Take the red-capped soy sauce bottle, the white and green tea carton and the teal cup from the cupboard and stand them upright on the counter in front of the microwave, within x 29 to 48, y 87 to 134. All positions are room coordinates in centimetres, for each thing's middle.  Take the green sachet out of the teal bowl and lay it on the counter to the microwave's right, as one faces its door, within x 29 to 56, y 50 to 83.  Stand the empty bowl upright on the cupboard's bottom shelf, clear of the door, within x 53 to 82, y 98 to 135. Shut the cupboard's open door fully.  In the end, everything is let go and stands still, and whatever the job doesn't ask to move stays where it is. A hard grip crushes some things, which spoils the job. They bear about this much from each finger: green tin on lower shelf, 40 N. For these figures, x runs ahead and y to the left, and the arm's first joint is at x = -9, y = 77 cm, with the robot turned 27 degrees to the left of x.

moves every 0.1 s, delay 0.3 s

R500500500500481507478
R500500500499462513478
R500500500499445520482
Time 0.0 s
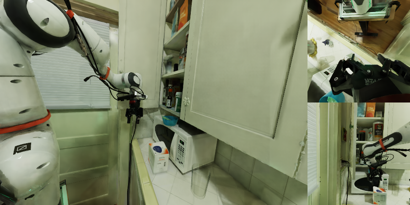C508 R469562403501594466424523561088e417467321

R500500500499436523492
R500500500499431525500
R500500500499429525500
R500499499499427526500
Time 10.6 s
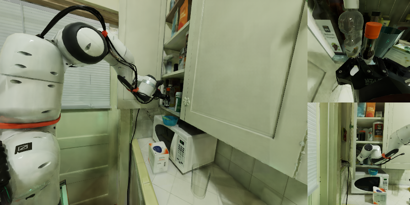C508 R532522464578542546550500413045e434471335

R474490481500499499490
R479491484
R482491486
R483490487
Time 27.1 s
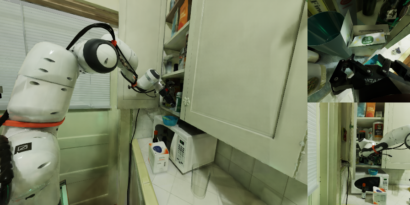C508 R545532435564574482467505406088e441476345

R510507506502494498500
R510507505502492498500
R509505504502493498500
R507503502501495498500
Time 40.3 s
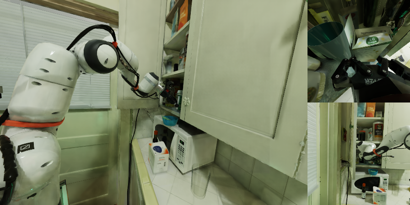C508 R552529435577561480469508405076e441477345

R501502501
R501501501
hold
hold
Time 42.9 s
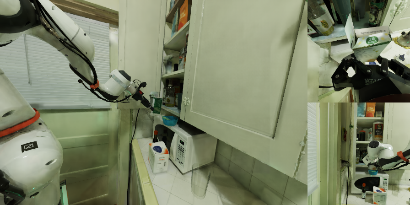C508 R499538422576563517515509401075e407467305

R480532500502496497490
R485525501502496497490
R486527502502496497490
R487529504502496497490
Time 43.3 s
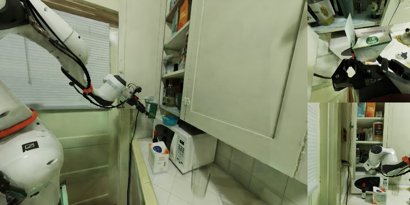C508 R492547420575563521519509402075e405468302

R486535504502496497490
R490528505502497498490
R491530506501497498490
R491532507502497498490
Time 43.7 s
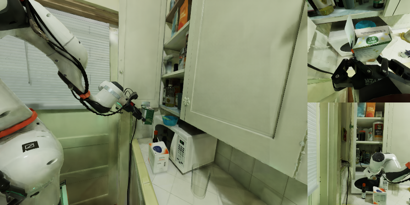C508 R487558419575562524523509403075e405468303

R489538508502497498490
R491531509502497498490
R491532509501497499490
R490534510502496499490
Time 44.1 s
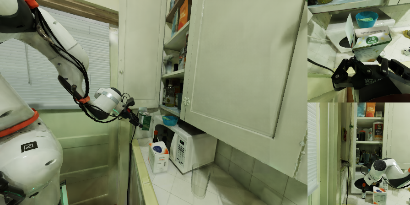C508 R483568418575561526526509404075e406467306

R488538510502496499490
R491531511502497499490
R492533514502496499490
R493534518502496498490
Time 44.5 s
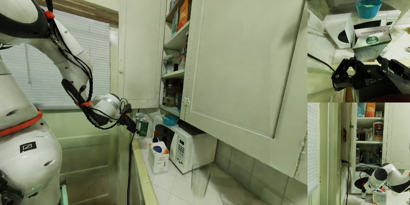C508 R479579417574561528529509405075e409467312

R493539520502496498490
R497529519502497497490
R500528529503497497490
R503527539503496497490
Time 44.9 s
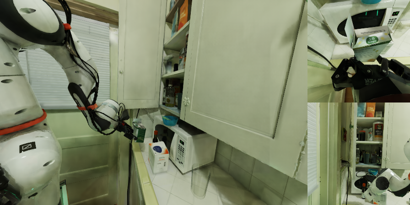C508 R474591417572562531532509406075e413467319

R504529545503496497490
R507529553503496497490
R510528559503496497490
R511524559504496497490
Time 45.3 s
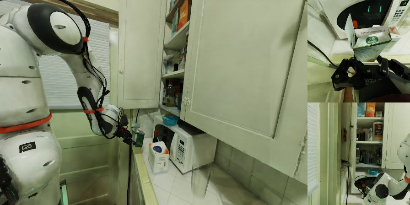C508 R473600420571562533535509407075e420468329

R513520562504496497490
R515517563504496497490
R515513559504496497490
R517512560504496497490
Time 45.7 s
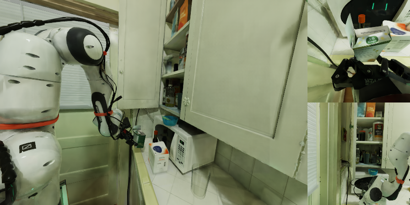C508 R475607431570562535538509408075e429472340

R519512561503496497490
R519511557502496496490
R520512558502496496490
R520513560502496496490
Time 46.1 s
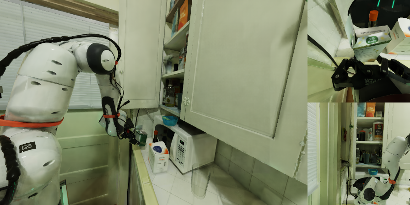C508 R477610444568562538541511409075e436477349

R518512556502496496490
R518513556502496496490
R517514553502496496490
R515513550502496496490
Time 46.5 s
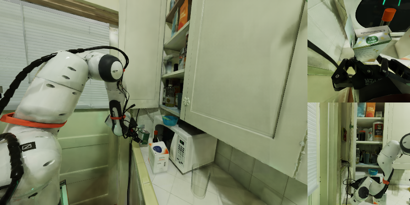C508 R481613456567562540543511410075e441483356

R513511544502496496490
R510513535502497496490
R508514528502497496490
R506514523502497496490
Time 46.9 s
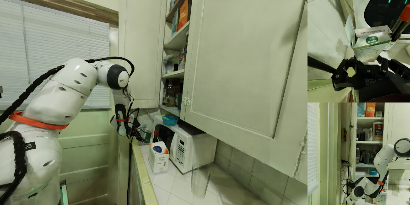C508 R485617465567562541544511411075e446489362

R506513521502498496490
R506510520502498496490
R505509519502498495490
R505508518502498495490
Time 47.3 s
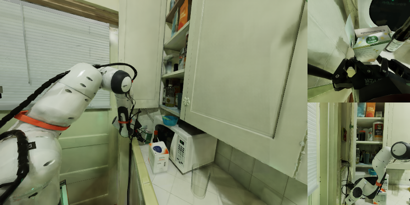C508 R486621468566563541545511411075e448493365

R505509517503498495490
R505506517503499495490
R505505516503499496490
R504504515503500496490
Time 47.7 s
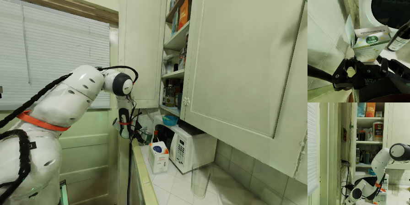C508 R486624469566563542546510412075e449495366

R504504515503500496490
R504504515503500496490
R504504515503500496490
R503503513503500496490
R502502509502500498490
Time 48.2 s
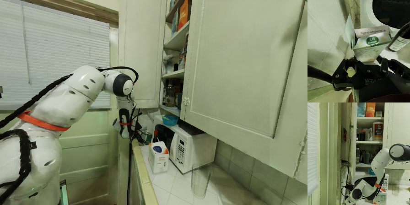C508 R487624470566562542546510412075e449496367

R501502505
R500502502
R500502500
R499502499
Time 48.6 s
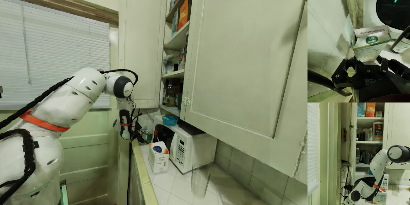C508 R488624473568559543546511412074e448497369

R499502498
R499502498
R499502498
R499502499
R499502498
R499502498
R499502498
R499502498500499501514
R499502498500499501514
R499502498500500501514
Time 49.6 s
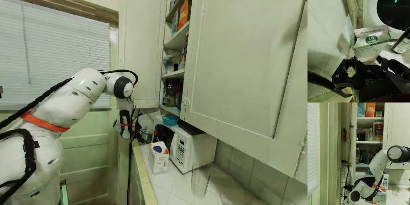C508 R488624473568559543546511412074e448498369

R500500499500500500507
R501495500
R501493501
R501493501
